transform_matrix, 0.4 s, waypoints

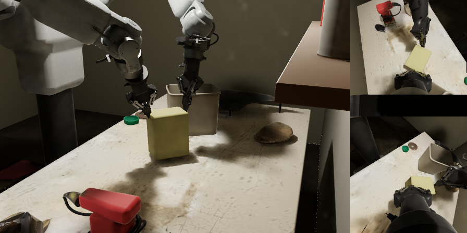R 400 -41 145, -5 49 -87, 73 61 31, 0. L 492 42 151, -4 -30 -95, -94 34 -7, 0. Camera 872 -959 505, -36 87 -33, 92 38 0
right matrix: -0.681 0.731 -0.046 0.400 0.621 0.610 0.492 -0.041 0.388 0.307 -0.869 0.145; gripper: 0.000
left matrix: -0.344 -0.938 -0.035 0.492 -0.893 0.338 -0.296 0.042 0.290 -0.070 -0.954 0.151; gripper: 0.000

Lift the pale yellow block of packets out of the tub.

right matrix: -0.683 0.730 -0.032 0.406 0.621 0.603 0.501 -0.038 0.385 0.323 -0.865 0.131
left matrix: -0.347 -0.937 -0.048 0.487 -0.887 0.344 -0.307 0.035 0.305 -0.064 -0.950 0.134
